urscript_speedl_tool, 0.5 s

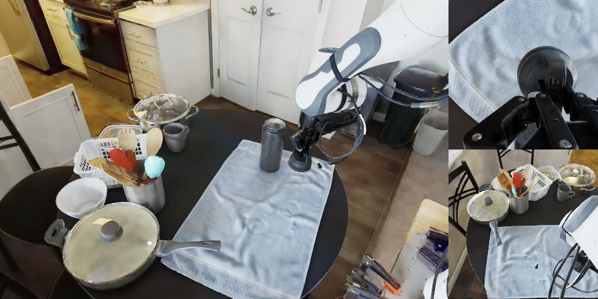R 259 644 760, -6 100 -3, -86 -7 -50, 20. Camera 834, 0 64 77, 100 1 0

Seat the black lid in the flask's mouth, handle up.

speedl(in_tool([-0.101, 0.016, -0.163, -0.12, 0.04, -0.12]), a=5)
rq_move(255)
